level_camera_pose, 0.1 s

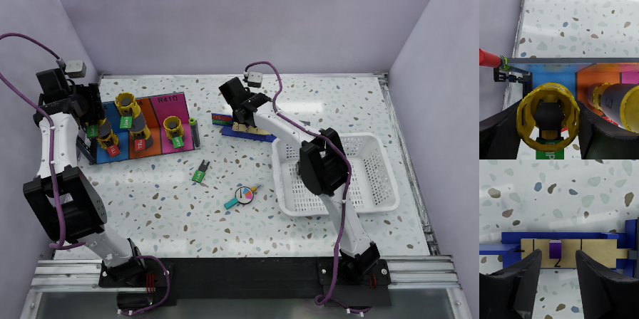R 33 880 659, 14 70 70, 98 -2 -18, 38. L -436 766 589, -12 66 74, 99 0 16, 56. Camera 967, 0 87 49, 100 0 0
R508720415514570570598498482038 L391691397488566574599500516056

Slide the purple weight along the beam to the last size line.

R507725416513569571598500482032 L391694397489569572599499516042
